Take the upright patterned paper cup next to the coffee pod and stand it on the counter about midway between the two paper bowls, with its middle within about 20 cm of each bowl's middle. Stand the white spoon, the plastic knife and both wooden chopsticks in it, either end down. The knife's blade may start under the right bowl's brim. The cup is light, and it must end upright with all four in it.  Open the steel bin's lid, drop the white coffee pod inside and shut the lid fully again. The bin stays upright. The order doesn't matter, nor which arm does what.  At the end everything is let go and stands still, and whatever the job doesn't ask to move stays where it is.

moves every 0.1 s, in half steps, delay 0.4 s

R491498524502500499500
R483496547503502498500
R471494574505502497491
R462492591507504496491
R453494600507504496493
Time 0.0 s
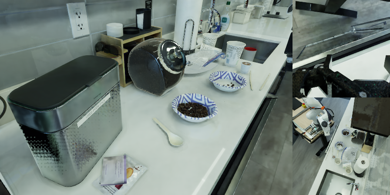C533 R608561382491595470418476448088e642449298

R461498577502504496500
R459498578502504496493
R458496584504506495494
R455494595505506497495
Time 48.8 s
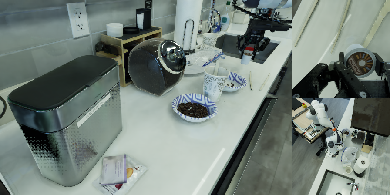C533 R614577467497600502401497511050e618470355

R509488488495504491490
R506486490496504493490
R501486495
R502490499
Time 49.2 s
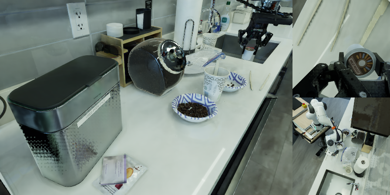C533 R614575466497600501401497511050e619468352

R501494502
R502498503
hold
hold
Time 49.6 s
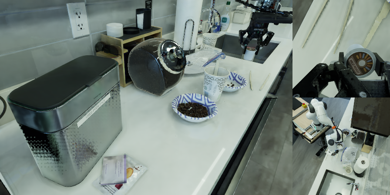C533 R615574464500600500401500512050e618468351

R499502503
R499502503
R499502503
R499502503
R499502503
R499504503
R499504503
R499504503
R499504503
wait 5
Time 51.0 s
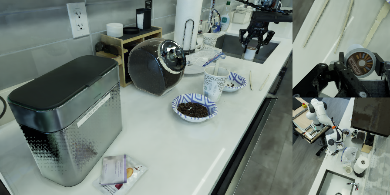C533 R615573465501600500401501512050e618467351

R483486487504496500490
R466472473509490500490
R435448450516484500490
R410426427522478502490
R395414405524476502490
R394408390525474504490
R408422391524476505490
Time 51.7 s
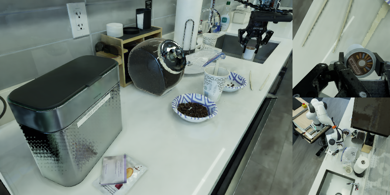C533 R612572464502600502400502509050e618465348

R424438398520480507490
R436452408520482507490
R458470430515486505490
R456476431515486505490
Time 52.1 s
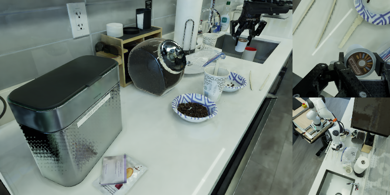C533 R595559455502599513400503496050e620458336

R451476431515486505490
R441472425517484506490
R452476435513486506490
R449476430514484508490
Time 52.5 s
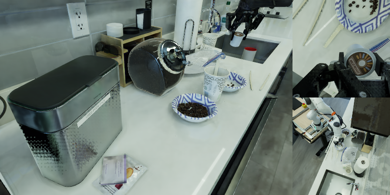C533 R586552445499598520401502487050e624452325

R447478427516484507490
R441478421516482507490
R453484430513486506490
R452484428514484508490
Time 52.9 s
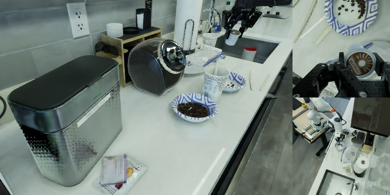C533 R578549438497597525402502480050e627450318

R449486427514484508490
R442486418515482510490
R453490430512486509490
R454490427512484509490
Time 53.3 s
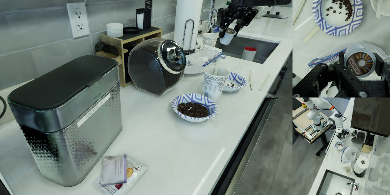C533 R570546430493595530404502473050e631449312

R453492426512482509490
R444492417515480510490
R456494431512484509490
R456494426512484509490
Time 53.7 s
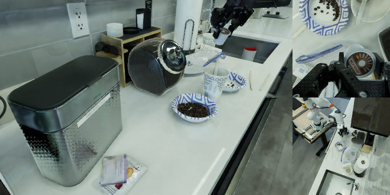C533 R561544422489593535406502465050e633448307

R453492426512484509490
R445492416513482511490
R458494430510484510490
R458494427510484510490
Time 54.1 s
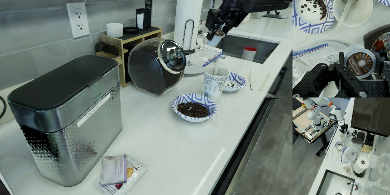C533 R553543414483591538410502457050e635448303

R457494425513482511490
R448492417514482513490
R461494428511486512490
R462496425511484512490
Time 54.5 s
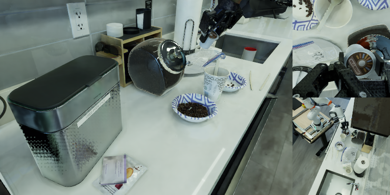C533 R545542405478588541413501450050e637448299

R461494423512482514490
R453494414515480514490
R466496428511484512490
R466496425511484512490
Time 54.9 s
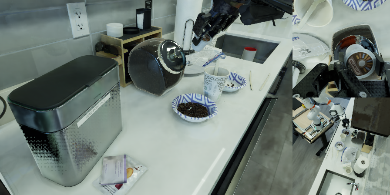C533 R537542396471585544418501443050e638448296

R464494424512484514490
R459494415513482515490
R473496432512486514490
R476496433512486514490
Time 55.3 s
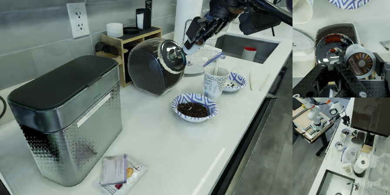C533 R529541386463581546423501436050e638449294

R474494434513486515490
R468494424514484517490
R479496438512488514490
R480498436513486515490
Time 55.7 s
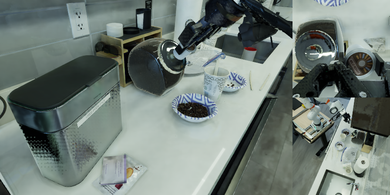C533 R521541376455576546429501430050e637449291

R476494433514486517490
R471496425515484519490
R485496442513488515490
R485496442513488515490
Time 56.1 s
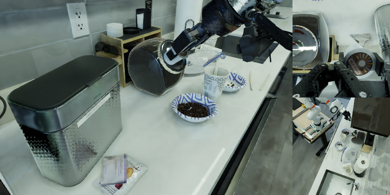C533 R514541366446571546435500424050e634450286

R481494439514486517490
R476492433515486519490
R485494449513490515490
R490492458513494515490
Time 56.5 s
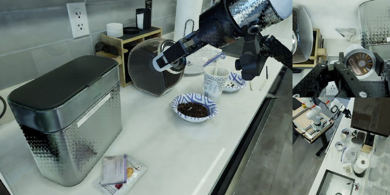C533 R507541355437564544442499419050e628451279

R493490467513496515490e471538425
R493490472512496514490
R496490477511496512490
R499488482510498513490
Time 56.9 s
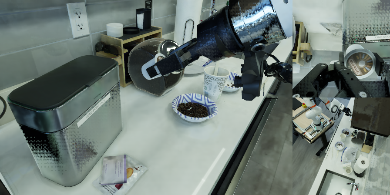C533 R501542345429558541449499414050e623454272

R502488487509498511490
R504490491509500511490
R503490494508500509490e484530452
R503490494508500509490
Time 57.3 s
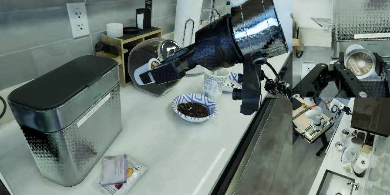C533 R498542339425553539453499412050e620457267

R503488494508500509490
R504488495508500509490
R507488501507500508490
R507488505507502508490
